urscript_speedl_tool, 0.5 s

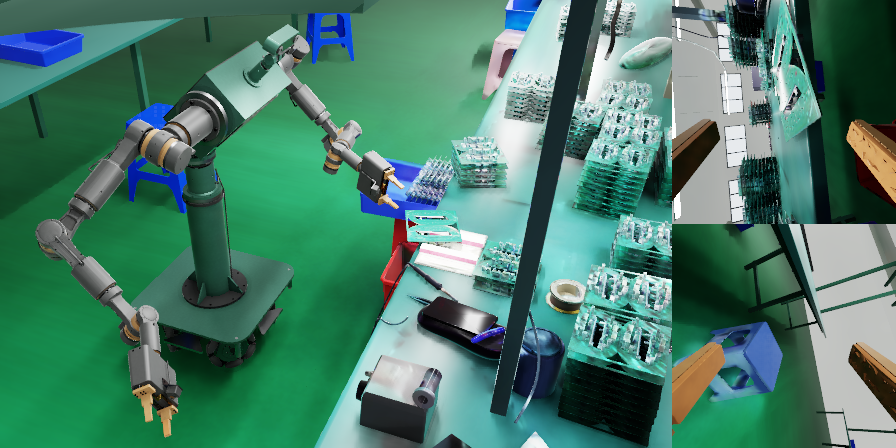R -366 1090 908, 27 22 -94, -26 -92 -29, 72. L 188 1043 1735, 65 21 -73, -14 98 16, 72. Base. Camera 1099, 0 55 83, 100 0 0

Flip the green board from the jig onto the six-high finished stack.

speedl(in_tool([0.000, 0.000, 0.000, 0.00, 0.00, 0.00]), a=5) # right
rq_move(0) # right
speedl(in_tool([-0.001, 0.002, 0.032, 0.00, -0.01, 0.00]), a=5) # left
rq_move(0) # left
set_base([0.000, 0.000, 0.000])
